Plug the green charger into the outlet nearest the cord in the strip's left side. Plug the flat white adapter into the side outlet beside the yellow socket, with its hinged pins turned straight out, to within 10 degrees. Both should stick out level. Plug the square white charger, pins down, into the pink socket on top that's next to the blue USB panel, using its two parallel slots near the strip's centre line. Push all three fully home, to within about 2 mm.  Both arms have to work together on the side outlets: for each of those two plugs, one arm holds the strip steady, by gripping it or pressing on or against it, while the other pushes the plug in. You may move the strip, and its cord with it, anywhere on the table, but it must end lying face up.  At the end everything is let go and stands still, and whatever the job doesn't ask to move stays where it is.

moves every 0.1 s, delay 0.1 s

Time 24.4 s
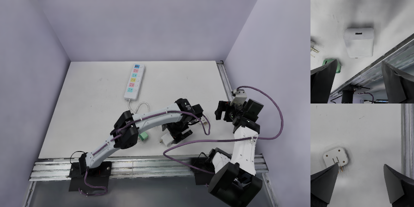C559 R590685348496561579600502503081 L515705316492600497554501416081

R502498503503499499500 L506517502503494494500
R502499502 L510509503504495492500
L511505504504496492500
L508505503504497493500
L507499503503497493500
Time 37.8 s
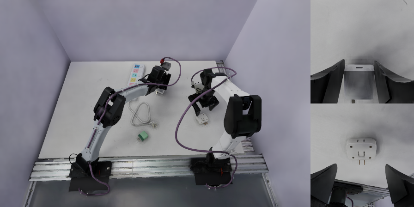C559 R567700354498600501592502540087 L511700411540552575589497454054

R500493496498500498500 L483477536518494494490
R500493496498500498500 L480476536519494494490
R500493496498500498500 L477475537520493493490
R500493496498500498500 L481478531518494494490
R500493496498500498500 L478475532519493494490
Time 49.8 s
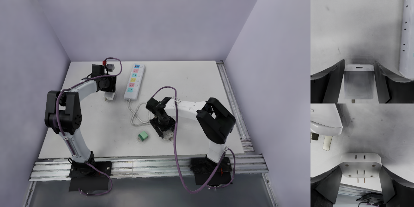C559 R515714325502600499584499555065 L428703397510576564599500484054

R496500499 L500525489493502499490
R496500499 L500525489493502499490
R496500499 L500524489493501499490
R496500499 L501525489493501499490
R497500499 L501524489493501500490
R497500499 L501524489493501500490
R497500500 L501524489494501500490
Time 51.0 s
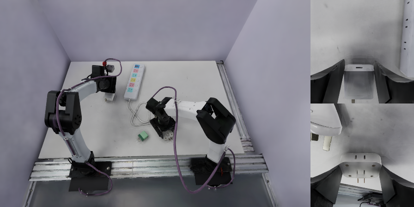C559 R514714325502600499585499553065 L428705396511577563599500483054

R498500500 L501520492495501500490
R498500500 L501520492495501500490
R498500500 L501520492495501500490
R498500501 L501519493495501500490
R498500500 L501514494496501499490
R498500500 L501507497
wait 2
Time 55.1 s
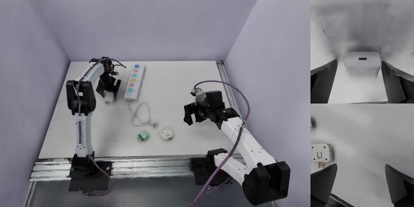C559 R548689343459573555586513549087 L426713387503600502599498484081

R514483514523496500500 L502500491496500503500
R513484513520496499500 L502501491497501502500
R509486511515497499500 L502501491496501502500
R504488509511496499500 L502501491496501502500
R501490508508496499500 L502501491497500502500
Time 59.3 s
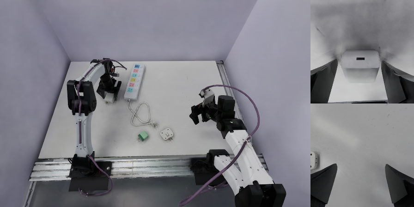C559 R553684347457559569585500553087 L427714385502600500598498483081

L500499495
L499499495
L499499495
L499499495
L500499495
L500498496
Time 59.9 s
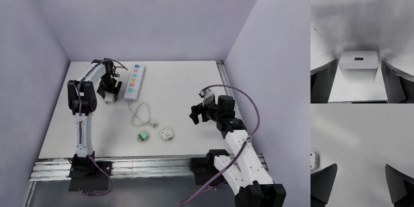C559 R553684347457559569585500553087 L427715384501600499598499482081

L500497498
L500497498
L500497498
L500497498
L500497498
L500497498
L500497498500500500460
L500497499500500500460
L500497499501500500460
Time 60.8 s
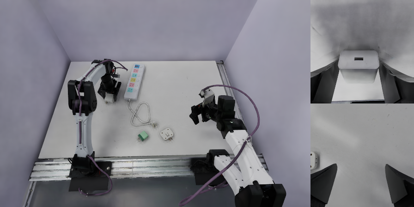C559 R553684347457559569585500553087 L427715384500600498598499482054

L500496499501500500460
L500496499501500500460
L501496500501500500460
L506480509507500499490
L512465519514499498490
L517449527520499497490
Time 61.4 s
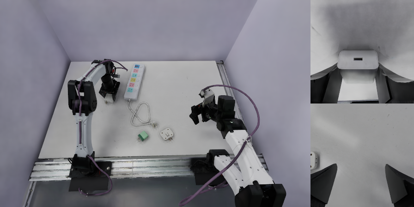C559 R553684347457559569585500553087 L427715384500600498598499482054

L521433535525499496490
L523427544531499495490
L517441538526498496490
L517447540527498495490
L518459544527498495490
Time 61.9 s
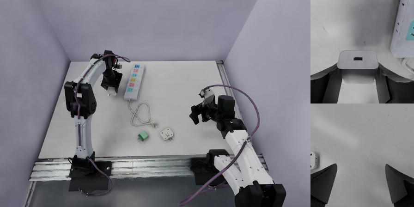C559 R553684347457559569585500553087 L434699392503598519598501481054

L520463553530499495490
L518464550528499496490
L519466553530499496490
L519468555530499496490
L516470551528499496490
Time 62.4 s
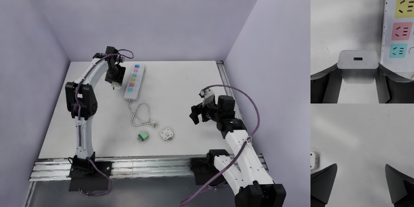C559 R553684347457559569585500553087 L440697405506591542598503480054

L519470554530499495490
L521473557532499495490
L518475551529499495490
L521471555532499495490
L524467559535499494490
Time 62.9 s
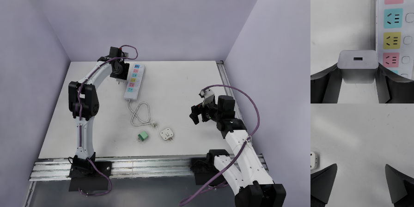C559 R553684347457559569585500553087 L446697416508581558598505480054

L519469551530499494490
L521468551531499494490
L523467552533499493490
L525468552536498492490
L528469549537499491490
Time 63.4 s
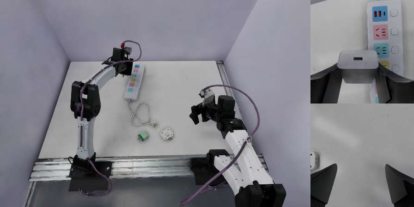C559 R553684347457559569585500553087 L453693428511562578598507481054

L529467545538499490490
L528463542539498489490
L526457536540498488490
L525451532540498487490
L523447524540498486490
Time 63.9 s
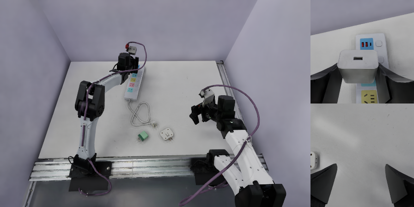C559 R553684347457559569585500553087 L462690437515535592598506482054

L521445518541498485490
L516460512534498487490
L512473509528498489490
L507481507522498491490
L503485507516499492490
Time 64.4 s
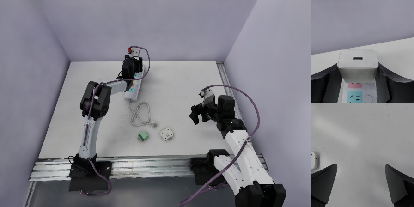C559 R553684347457559569585500553087 L469687440516508598599503483054

L501485506513499494490
L501484506511499494490
L500485505510499495490
L500489505509499495490
L501492505508500496490
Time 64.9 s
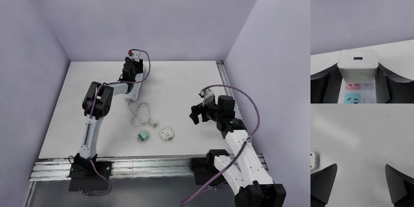C559 R553684347457559569585500553087 L469689441516506599599502484054

L501493505508500496490
L501491505508500496490
L501487505509500496490
L501483505509500495490
L501481505509500495490
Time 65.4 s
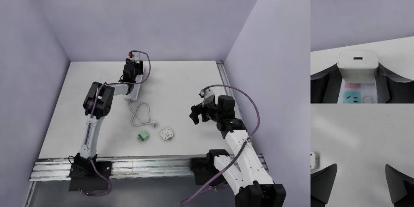C559 R553684347457559569585500553087 L469692441516508598599502484054

L501481505509500495490
L501481505509500495490
L501481505509500495490
L501481505509500495490
L501482505509500496490
L501484504508500497490
L500485503507500497490
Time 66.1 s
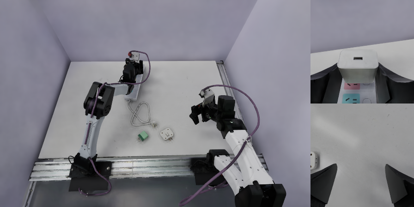C559 R553684347457559569585500553087 L469690441516504599599500484054

L500486503506500498490
L500487503505500498490
L500488503505500499490
L500489502504500499490
L500489502504500499490
L500489502505500499490
L500489502505500499490
L500489502504500499490
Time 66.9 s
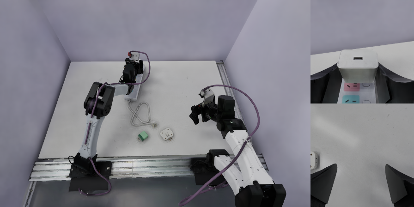C559 R553684347457559569585500553087 L469689441516503599599500484054

L500490502504500499490
L500490502504500499490
L500490502504500499490
L500490502504500499490
L500490502504500499490
L500490502504500499490
L500491502504500499490
L500492502503500499490
L500495502
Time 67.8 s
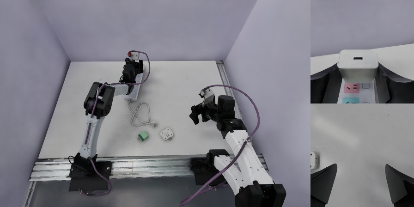C559 R553684347457559569585500553087 L469688441516500599599499484054

L500497501
L500497501
L500498501
L500501501
L500504501499500500490
L500508500
L501510500
L501511500498500501490
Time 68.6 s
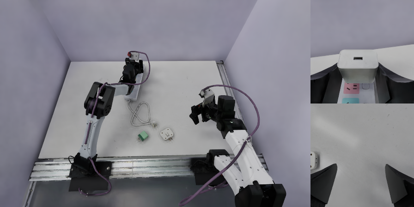C559 R553684347457559569585500553087 L469689442516500599599499484054

L501512499
L501511499498500501490
L502511499
L501508499
L502506499
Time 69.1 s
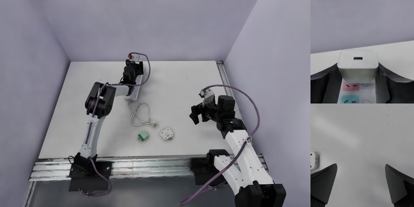C559 R553684347457559569585500553087 L469693441516502599599500484054

L502503499
hold
hold
L502501499
L501501499
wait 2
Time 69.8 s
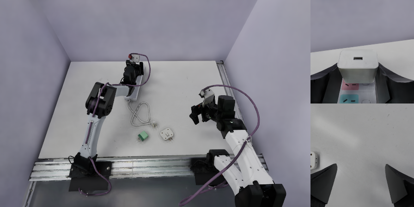C559 R553684347457559569585500553087 L470693441516502599599500484054

hold
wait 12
L500502499
L501504499
L501504499
L501503499
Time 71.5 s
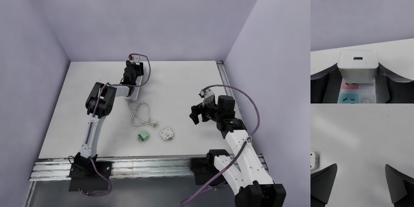C559 R553684347457559569585500553087 L470694441516502599599500484054

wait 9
L500502500499500500490
L500504500
L500505500
L500507500498500501490
L500508500
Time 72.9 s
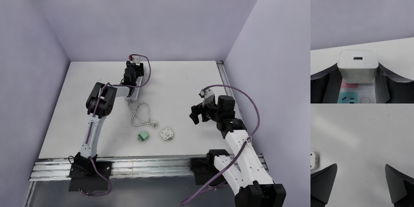C559 R553684347457559569585500553087 L470695441516503599599500484054

L500508500
L500506500
L500505500
L500502500
hold
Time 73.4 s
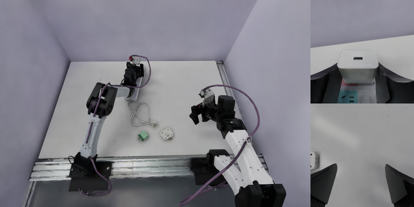C559 R553684347457559569585500553087 L470697441516504599599500484054

hold
L499513498496500501490
L498524496493500502490
L495527490493505502490
L490528485492509502490
L487525479492513502490
L486525474490516502490
L484525471489518503490
L483525469488518503490
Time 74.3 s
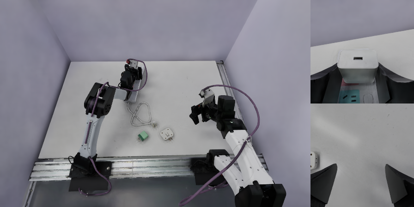C559 R553684347457559569585500553087 L467698434529500596596500471054

L483524468488518503490
L484524467488519502490
L485523466488519502490
L486522465489520502490
L487521464489520501490
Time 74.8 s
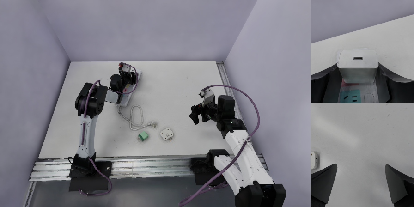C559 R553684347457559569585500553087 L462698426545500589589500455054

L488521464489520501490
L488520463489521501490
L488519463489521501490
L489518461489521501490
L489517461489522500490
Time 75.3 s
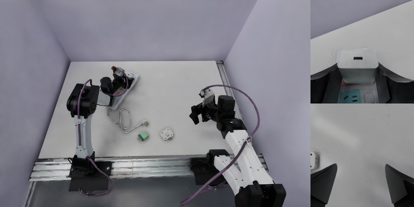C559 R553684347457559569585500553087 L456698415562500578578500438054

L490516460489522501490
L490516459489522501490
L490515458489522501490
L490514457490523500490
L489513458490523500490
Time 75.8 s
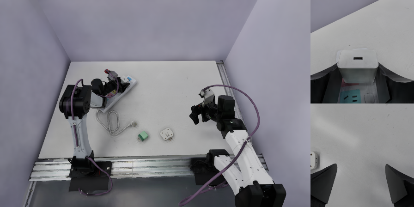C559 R553684347457559569585500553087 L452698407575501566566501425054

L489512457490523500490
L489511457490522500490
L490510459490521499490
L492510463491519499490
L494509466491516499490
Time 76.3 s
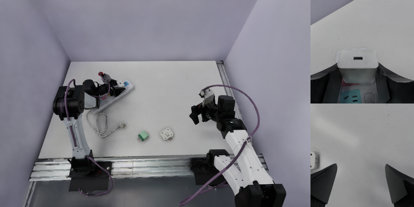C559 R553684347457559569585500553087 L447698398586501551551501414054

L495508469491514498490
L495508471491513498490
L495507473490512498490
L495506474491511498490
L494506475491510498490
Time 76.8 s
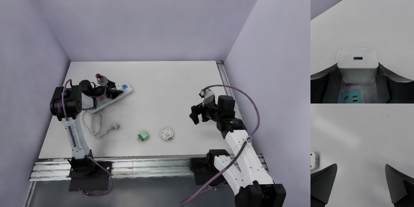C559 R553684347457559569585500553087 L445698393590501543543502410054

L495506477490509498490
L496506479490507498490
L497506482490506498490
L497505483490505498490
L498505484490505498490
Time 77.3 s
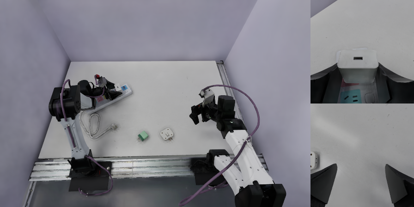C559 R553684347457559569585500553087 L445698392592501539539502408054

L498505484490505498490
L497506485490505498490
L498505485490505497490
L498505485490505497490
L498505485490505497490
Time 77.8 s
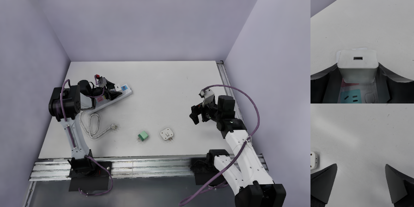C559 R553684347457559569585500553087 L445698391592501539539502408054

L497505486490504498490
L497505486491504498490
L497505486490504498490
L497505486490504498490
L497505486490504498490
L497505486490504497490
L497505486490504497490
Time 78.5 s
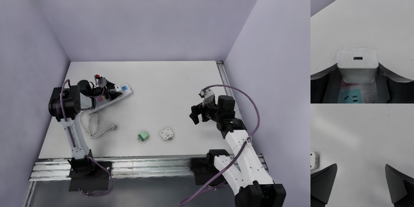C559 R553684347457559569585500553087 L445698391592501539539502408054

L497505486490504497490
L497505487491504498490
L497505487491504498490
L497505487491504498490
L497505487490504498490
L497505487490504498490
L497505487490504497490
L497505487490504497490
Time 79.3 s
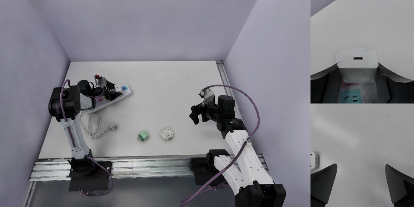C559 R553684347457559569585500553087 L445698391592501538538502408054

L497505487490503497490
L498507491491499498490
L499509494491494498490
L500510497491490499490
L501512500490486499490
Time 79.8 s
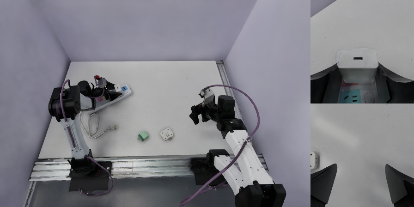C559 R553684347457559569585500553087 L445698390591501541541504409054

L499511500488489499490
L498511500488492498490
L498511499487495498490
L498511498487496498490
L498511498488496498490
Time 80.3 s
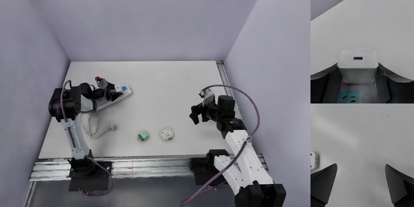C559 R553684347457559569585500553087 L445698391588501547547505412054

L498511497488496498490
L498511497488496498490
L498511497488497498490
L498522494483497497490
L498532491479497497490
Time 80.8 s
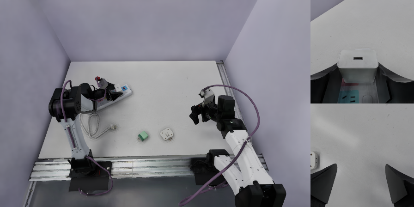C559 R553684347457559569585500553087 L445698391588501548547505412054

L499541486474496496490
L499550482469496495490
L500558478465496495490
L501565473460496494490
L501564473461497494490
L501562473462497494490
L501559474464498494490
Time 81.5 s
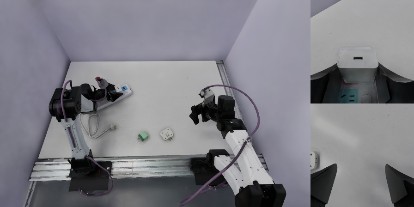C559 R553684347457559569585500553087 L445700391587502550549502413054

L501559474464498494490
L500546481471499496490
L499534487478499497490
L499524491484499498490
L498513495490500498490
L498506498494500499490
L498499500498500500490
L498499500
L498499500
L498500500497500500490
L498500500497500500490
L498500500497500500490
L498500500497500500490
L498500500497500500490
L498500500497500500490
L498500500497500499490
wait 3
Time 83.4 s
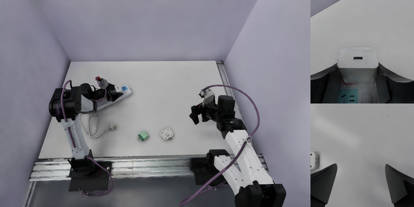C559 R553684347457559569585500553087 L445700391587502549549502413054

R500487501 L500500500498500499528
R500474501 L500500500498500500528
R500460501 L500500500498500500527
R500452501
R515474501499505500500 L499496501
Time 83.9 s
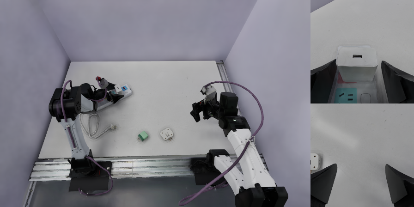C559 R553673348457556571585498553087 L445701391587503549549498413081

R530497501497511500500 L499494502
R546522500496518501500 L499494502
R553533500496520501500 L500493502
R553541497497520501500 L500480502503500500500
R553537497500519500500 L500468503503500500500
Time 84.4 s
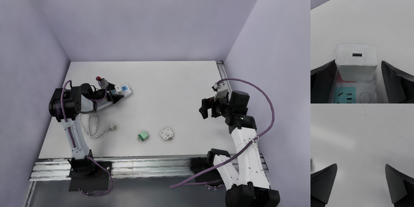C559 R569678348474561575595502531087 L445701391587504549549497413081

R535521501504512499500 L506454500500497501500
R518508503505504499500 L512448498497494501500
R503497506506498498500 L520454490490490501500
R499494506505497499500 L529467481482487502500
R498496504504498499500 L532491478473487501505
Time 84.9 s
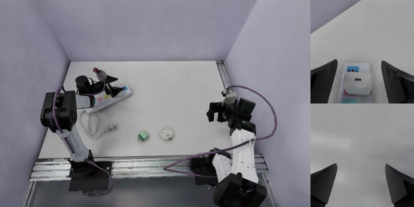C559 R578684347483561578598502519087 L449679390584505555555499416081

R498497503503498499500 L531507482468486500505
R499498503503498499500 L528520488465487499500
R499498502503498500500 L527527492463487498500
R500498502503498500500 L528523496465489497500
R498499502502498500500 L530515498468489497500
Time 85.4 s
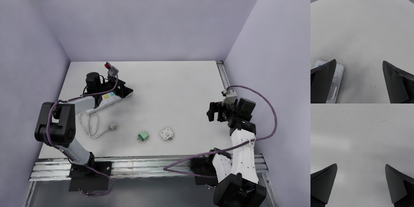C559 R578684347483560578598502520087 L463681384577526558564472428086

R499499502 L532512498470489497500
R499499502 L533515496469489497500
R499499502 L534518492468489499500
R499499502 L534522490467488500500
R500499502 L534525486467487502500
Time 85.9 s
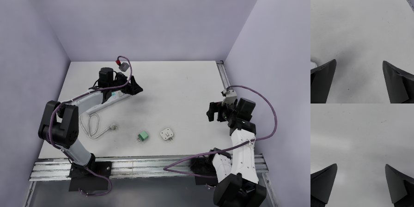C559 R578684347483560578598502520087 L476680382572542555569451447086

R500499502 L533526483467486503500
R499499502 L532525480468485505500
R499499502 L531523479469484506500
R499499502 L530522476470483508500
L529522472471483510500
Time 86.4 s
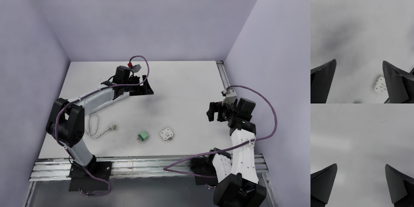C559 R578684347483560578598502520087 L491683373562565545578442477086

L526521468472482512500
L524521465474481514500
L520519462476479517500
L518518459478478519500
L513515456481477521500
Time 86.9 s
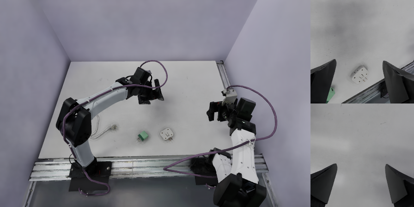C559 R578683348483559579598501521087 L503683358544583535588452504086

R500502499 L508514454484477523500
R500502499 L502511452487476525500
L497509452491476527500
L496514451493475528500
L496520450493475528500
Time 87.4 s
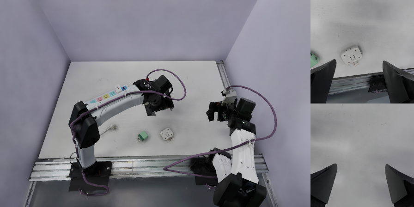C559 R578683348482559579598501522087 L510680339517594531593475527086

L498534459491476524500
L500545468489477520500
L498547480490480516500
L500544487491483512500
L502535490493487508500
